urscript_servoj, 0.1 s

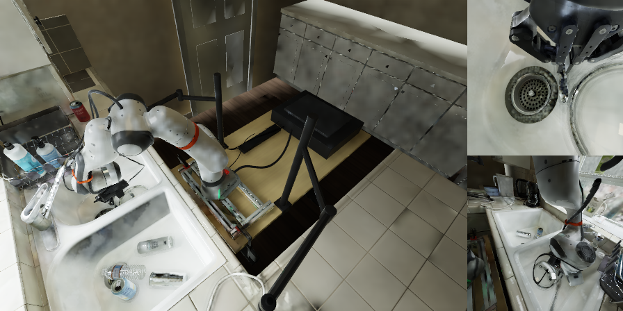R joints -8 32 -23 -127 68 157 -18, 458 -296 -175, 26 7 -96, -92 -29 -27, 9. Camera 321 574 918, -41 -50 -77, -77 63 0
servoj([-0.1456, 0.5660, -0.3928, -2.2206, 1.1875, 2.7399, -0.3097])
rq_move(228)

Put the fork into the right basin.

servoj([-0.1671, 0.5763, -0.3670, -2.2061, 1.2442, 2.7605, -0.3576])
rq_move(255)
